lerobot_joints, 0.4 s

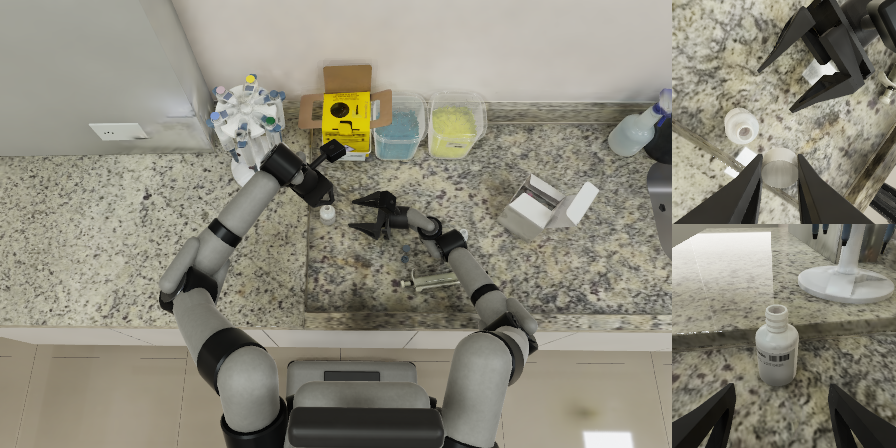R joints -17 27 -36 -73 24 -20 -57, 482 1 48, 15 97 -18, 99 -15 0, 60. L joints -42 30 -33 -102 23 85 -50, 478 67 160, -2 -46 -89, -72 -61 33, 22. Camera 15 27 1242, 35 2 -94, 1 -100 -1
{"right_j1.pos": -17.0, "right_j2.pos": 27.4, "right_j3.pos": -35.7, "right_j4.pos": -72.6, "right_j5.pos": 24.1, "right_j6.pos": -19.7, "right_j7.pos": -56.5, "right_grip.pos": 66, "left_j1.pos": -41.9, "left_j2.pos": 29.7, "left_j3.pos": -33.1, "left_j4.pos": -101.9, "left_j5.pos": 23.4, "left_j6.pos": 85.4, "left_j7.pos": -49.9, "left_grip.pos": 24}

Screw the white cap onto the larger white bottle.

{"right_j1.pos": -17.2, "right_j2.pos": 27.1, "right_j3.pos": -35.7, "right_j4.pos": -72.5, "right_j5.pos": 23.5, "right_j6.pos": -19.5, "right_j7.pos": -57.0, "right_grip.pos": 67, "left_j1.pos": -52.0, "left_j2.pos": 22.3, "left_j3.pos": -44.8, "left_j4.pos": -90.4, "left_j5.pos": 27.1, "left_j6.pos": 89.4, "left_j7.pos": -36.7, "left_grip.pos": 12}
